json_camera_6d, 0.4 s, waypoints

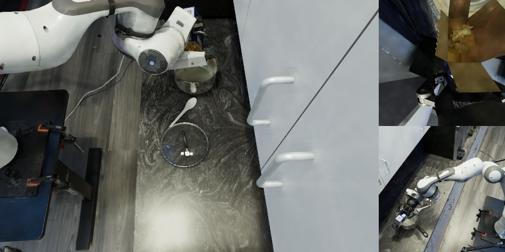R 2 -359 919, 27 -59 76, -93 4 36, 43. Camera 880, 0 -46 -89
{"arm": {"position": [0.002, -0.359, 0.919], "rotation": [0.242, 0.805, 0.541, -0.931, 0.035, 0.363], "gripper": 0.043}}

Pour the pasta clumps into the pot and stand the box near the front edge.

{"arm": {"position": [0.004, -0.330, 0.894], "rotation": [0.179, 0.568, 0.803, -0.962, -0.071, 0.264], "gripper": 0.003}}
